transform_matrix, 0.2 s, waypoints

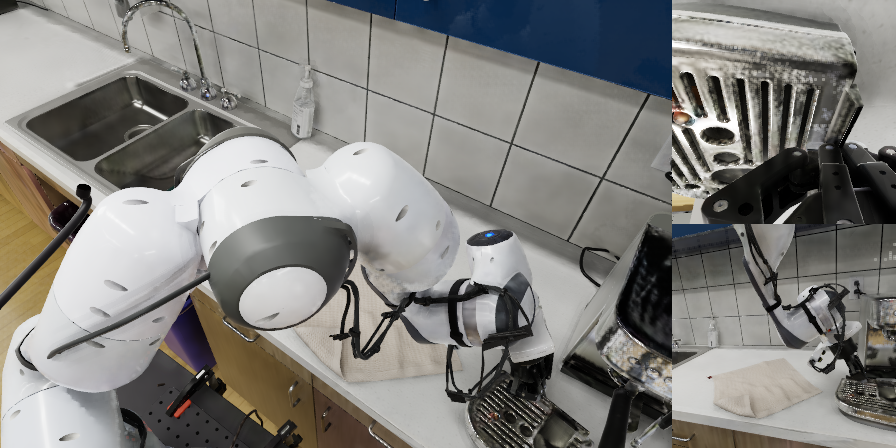R 484 -476 34, -9 -52 -85, 98 -17 0, 0. Camera 2 -362 832, 58 39 -72, 56 -83 0
matrix: 0.147 0.985 -0.095 0.484 0.836 -0.175 -0.520 -0.476 -0.529 -0.003 -0.849 0.034; gripper: 0.000

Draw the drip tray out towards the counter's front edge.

matrix: 0.153 0.983 -0.097 0.477 0.838 -0.182 -0.514 -0.475 -0.523 -0.003 -0.852 0.036
